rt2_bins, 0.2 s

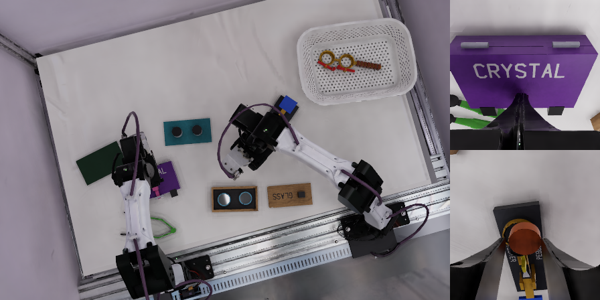R 311 -8 84, -18 28 -94, 85 53 0, 35. L 291 309 54, 8 1 -100, 7 -100 -1, 0. Camera 219 108 1322, 8 -2 -100, -26 -97 0

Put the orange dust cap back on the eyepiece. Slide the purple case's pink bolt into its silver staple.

0 129 125 125 129 127 127 182 128 128 127 128 128 128 255
